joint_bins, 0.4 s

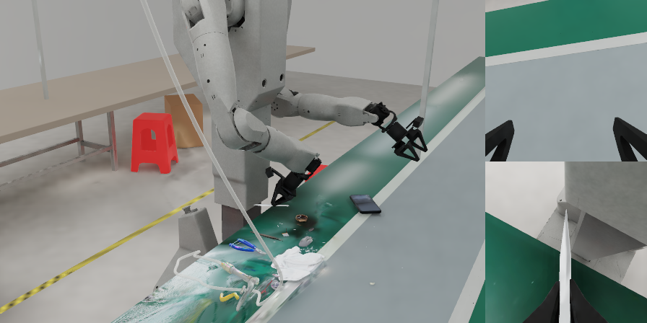R joints -33 -23 98 84 32 47 85, 168 -26 39, -52 -30 -80, -50 86 1, 9. L joints -6 9 0 -98 0 40 1, 600 287 229, 80 6 -60, -3 -99 -15, 89. Torso joints -65. Base. Camera 1112 -1623 879, -53 78 -34, 83 56 0

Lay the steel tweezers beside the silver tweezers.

125 114 114 135 119 110 119 1 128 128 128 128 128 128 128 252 128 128 128 128
